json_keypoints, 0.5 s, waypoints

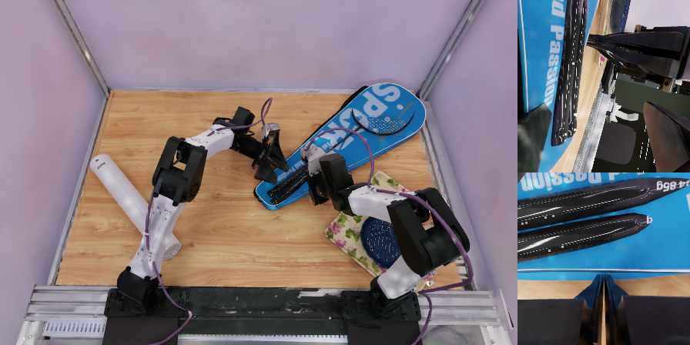R 330 -147 26, 58 34 -73, 50 -86 -1, 0. L 370 -52 65, -31 -91 -27, -5 -27 96, 87. Camera -162 14 982, 50 0 -86, 1 -100 1
{"right": {"points": [259.4, -188.3, 113.9, 324.5, -138.3, 25.9, 334.6, -155.6, 25.8]}, "left": {"points": [407.2, 57.6, 97.3, 366.8, -66.0, 116.2, 372.4, -37.2, 13.3]}}

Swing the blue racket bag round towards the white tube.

{"right": {"points": [260.7, -187.8, 115.4, 326.8, -137.4, 28.3, 336.9, -154.7, 28.2]}, "left": {"points": [406.0, 56.2, 97.2, 365.4, -67.2, 117.0, 369.9, -38.8, 13.8]}}
